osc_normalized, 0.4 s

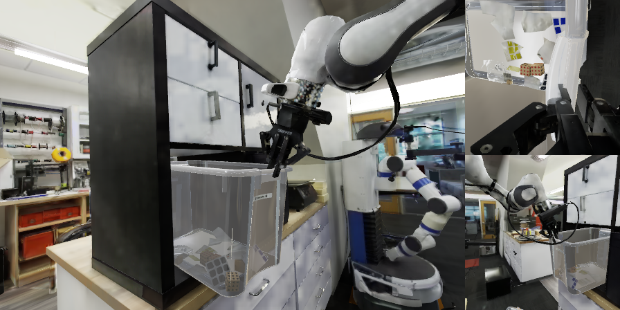R 593 35 311, 43 -5 -90, -90 9 -43, 16. Camera 376 521 337, 57 -82 4, -82 -57 -5

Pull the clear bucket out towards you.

[-0.241, -0.007, -0.138, 0.000, -0.134, 0.014, 0.99]
